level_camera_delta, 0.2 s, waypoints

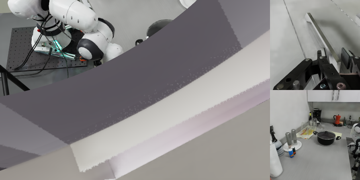R -209 1368 284, -52 42 -75, 25 91 33, 33. Camera 1100, 0 92 38, 100 0 0

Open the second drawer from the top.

R500500500500500500467
